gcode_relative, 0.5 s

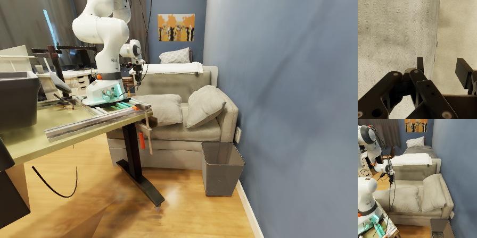R 370 322 769, 0 1 -100, 71 70 0, 47. Camera -335 -829 991, 67 63 -40, 68 -73 0

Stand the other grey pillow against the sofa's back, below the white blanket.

G91 G1 X0.0 Y0.5 Z0.0 A0.1 B-0.3 C-0.1 S45.8
